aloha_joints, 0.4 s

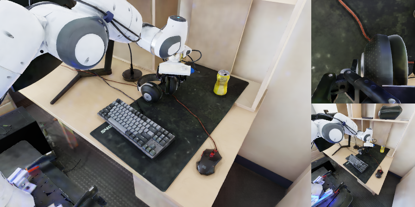R joints -10 57 6 -67 1 129 -38, 783 -55 63, 9 10 -99, -49 87 5, 86. Camera 64 -470 638, 62 44 -65, 58 -82 0
[-0.170, 0.987, 0.109, -1.170, 0.025, 2.243, -0.662, 0.97]

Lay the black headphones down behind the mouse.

[-0.182, 1.038, 0.126, -1.109, 0.041, 2.267, -0.692, 0.29]
